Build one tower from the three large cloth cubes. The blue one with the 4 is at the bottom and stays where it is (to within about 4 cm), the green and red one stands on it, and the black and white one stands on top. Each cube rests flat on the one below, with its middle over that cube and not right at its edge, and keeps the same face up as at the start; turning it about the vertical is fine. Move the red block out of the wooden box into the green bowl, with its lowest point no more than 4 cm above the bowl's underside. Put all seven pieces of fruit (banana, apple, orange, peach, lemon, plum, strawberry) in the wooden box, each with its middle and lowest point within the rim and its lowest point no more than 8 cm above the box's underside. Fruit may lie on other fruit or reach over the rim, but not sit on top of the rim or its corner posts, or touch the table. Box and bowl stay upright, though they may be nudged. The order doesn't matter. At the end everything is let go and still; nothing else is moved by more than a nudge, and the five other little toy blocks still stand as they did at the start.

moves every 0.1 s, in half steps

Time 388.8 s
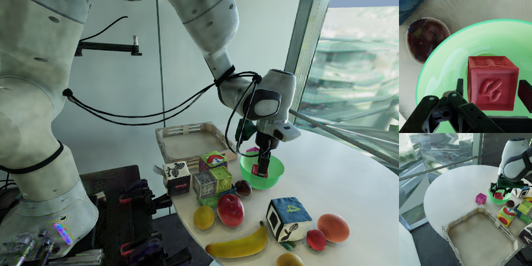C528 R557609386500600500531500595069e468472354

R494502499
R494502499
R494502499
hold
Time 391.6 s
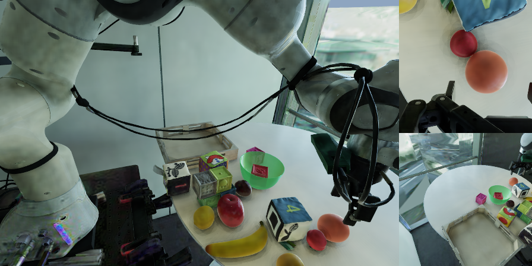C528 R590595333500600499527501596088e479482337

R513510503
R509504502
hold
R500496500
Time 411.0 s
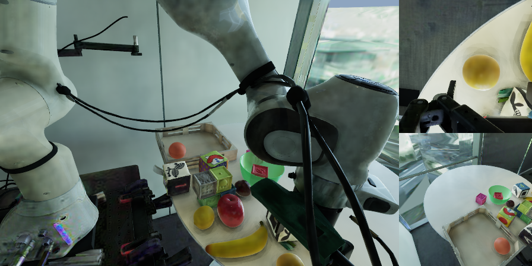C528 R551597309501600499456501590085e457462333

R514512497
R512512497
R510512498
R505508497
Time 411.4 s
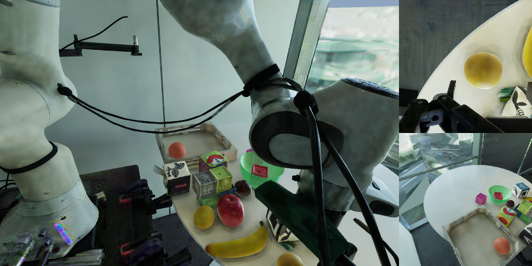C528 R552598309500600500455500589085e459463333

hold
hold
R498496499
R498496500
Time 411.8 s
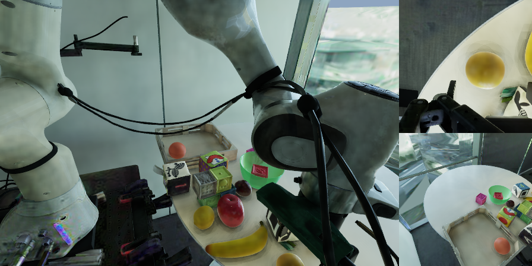C528 R553599309500600499455500589085e460464333

R496496501
R496496501
R497496503
R497496503
R497496503
R497496503
R502518500
R508540498
R507562496
R509582496
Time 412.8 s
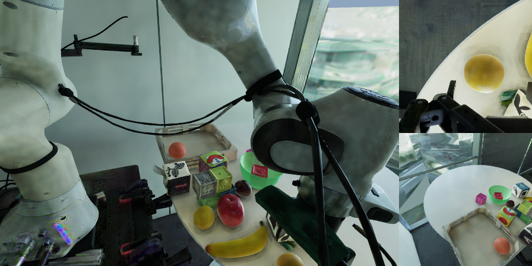C528 R552602309498600500455499589085e462465333

R513584495
R516576496
R518564498
R520552499
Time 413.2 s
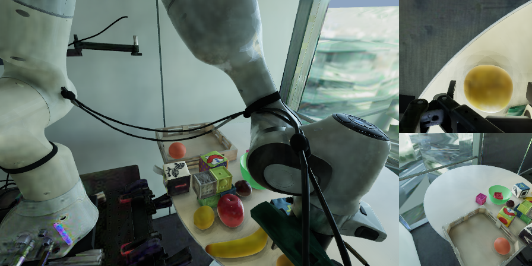C528 R551612308498600499455499589085e467469333

R515534501
R509522502
R509514502501500496460
R509512502503500495460
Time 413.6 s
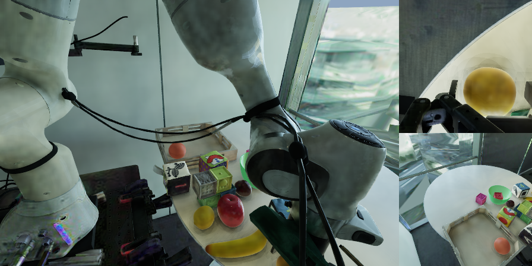C528 R551614308497600499455499589077e468470333

R509512502501500496460
R509512502501500496460
R509512502501500496460
R509512502501500496460
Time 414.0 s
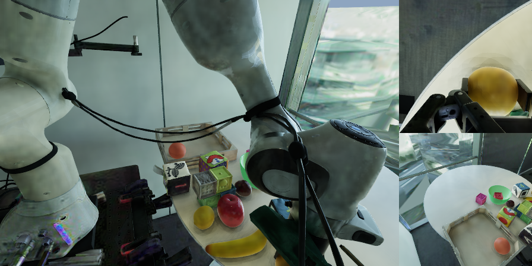C528 R552613308498600500455499589059e468470333

R509512502501500496460
R509512502501500496460
R506512501
R507512503
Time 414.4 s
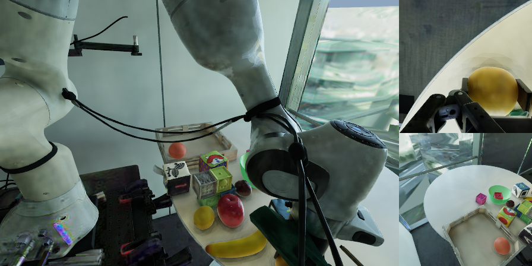C528 R552613308498600500455499589059e468470332

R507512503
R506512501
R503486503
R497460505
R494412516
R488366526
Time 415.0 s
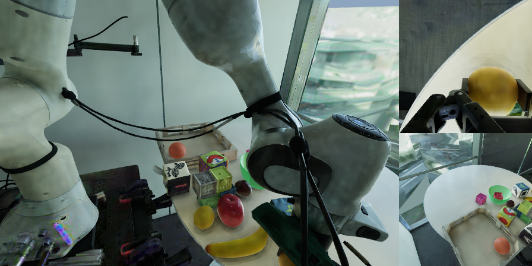C528 R553609309500600501455499589059e465468333

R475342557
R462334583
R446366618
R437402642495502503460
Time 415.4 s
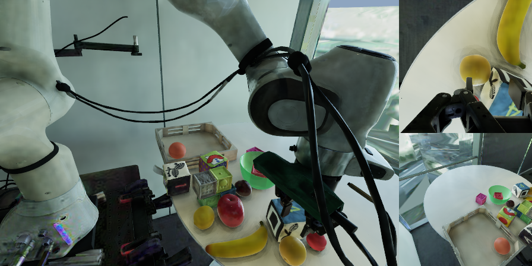C528 R552587322501600503454498589045e452459336

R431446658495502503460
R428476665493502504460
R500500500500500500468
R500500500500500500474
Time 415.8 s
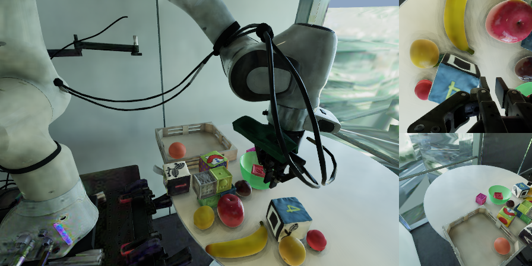C528 R547582343501600503452497588011e444455340

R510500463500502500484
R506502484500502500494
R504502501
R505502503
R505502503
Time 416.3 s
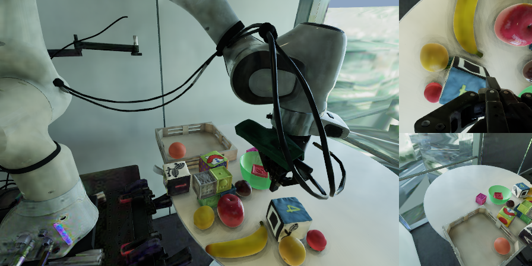C528 R547582339501600504453497588000e444455339

R516514482500482498540
R528526461501464496540
R534536445503440493540
R538544433504426493540
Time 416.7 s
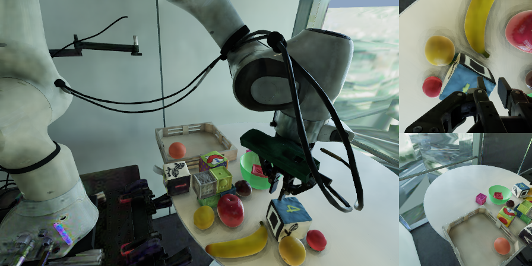C528 R549585336502600505436497577027e447457338

R538544433504418493540
R538542442506412492540
R537540448506410492540
R536538452508410492533
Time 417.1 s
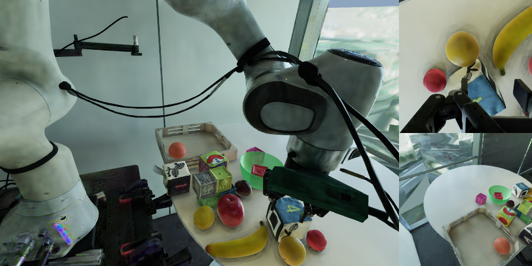C528 R552590328502600509412498547059e453459335

R537540450509410494524
R536542446509408496515
R532540451510422498505
R526538461510434500500
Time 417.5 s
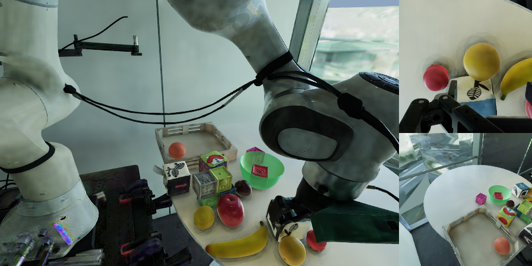C528 R557597319500599513400500499084e460464330

R519526477506458501500
R512514491505478503500
R508504500503490503500
R505498503503494503500
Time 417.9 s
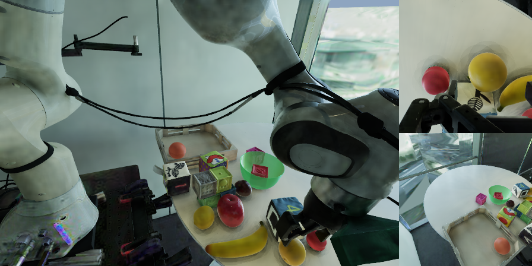C528 R558600317498599514401500486083e464467328

R502496500
R500496498
R499498496
R499500496
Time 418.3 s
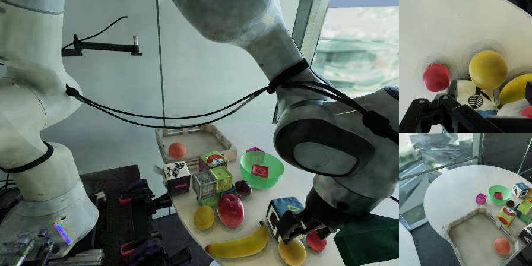C528 R559599317497599515401500485083e464468327

hold
hold
hold
hold
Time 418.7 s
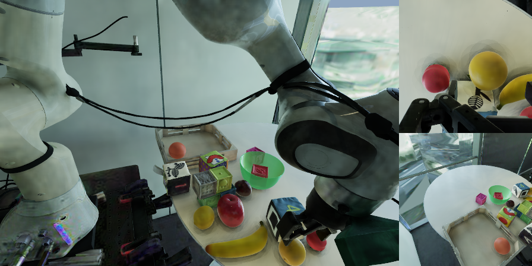C528 R559599317497599516401499485083e464468327

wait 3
R503520497
R508542498
R507564504
R507578513
R509574512
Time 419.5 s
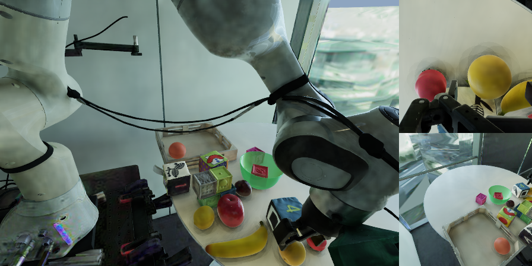C528 R558605318495599516401498485083e467471327

R509564510
R510548506499502494500
R511538504499502494500
R504522499499502494500
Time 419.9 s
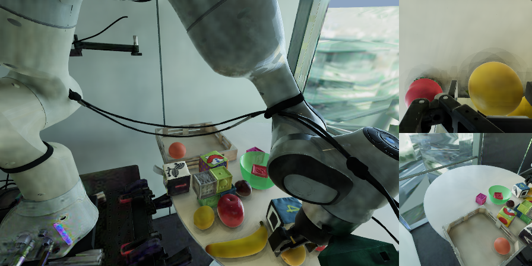C528 R558615319495599516401498484083e471474326

R497510495499502494500
R499502494499502494460
R499498494499502494460
R497500497499502494460
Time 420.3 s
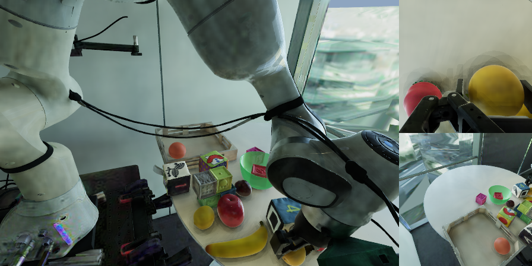C528 R558615319495599516401498485065e472475326

R498500499499500494460
R498500499499500494460
R496500499499500496460
R496500499499502496460
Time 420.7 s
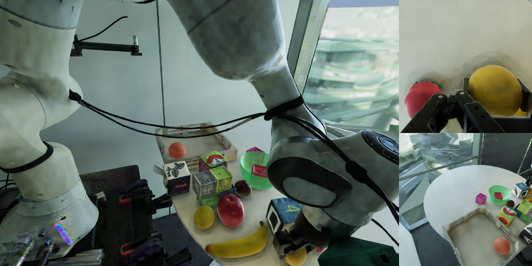C528 R558615319496599516401498484055e472475326

R496500499499502496460
hold
hold
hold
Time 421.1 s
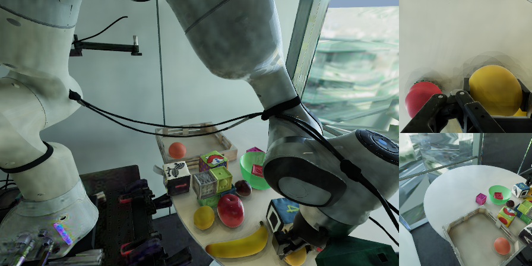C528 R558615319498599515401500485055e471474326

hold
hold
hold
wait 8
R493474497
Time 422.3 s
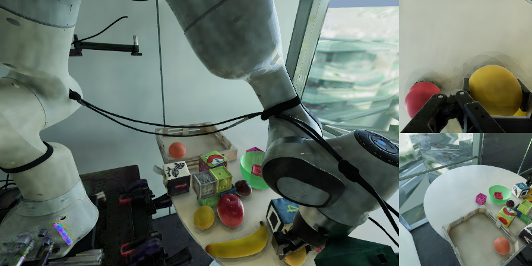C528 R557615319498599515401500485055e471474326

R489448496
R490398500
R495354505
R491334533497498497490
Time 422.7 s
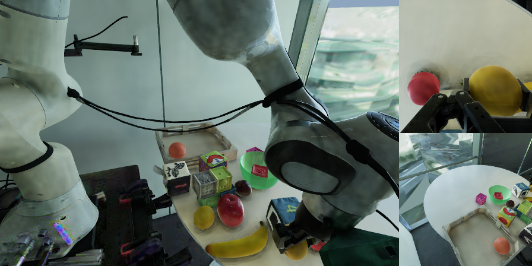C528 R556604318497599516401499485055e465469327

R483330558495500497490
R466364601493502497490
R455398632489502498490
R447438657489502498490
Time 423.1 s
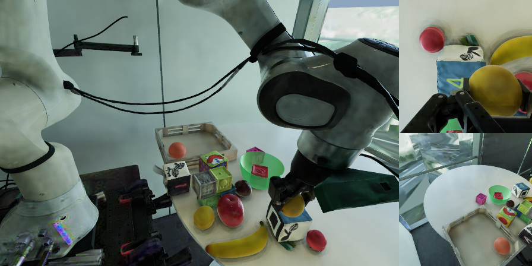C528 R552585332498599516401500484055e452459333

R441462668487502499490
R443478668487502497490
R449484664486502495490
R452486661486504493490
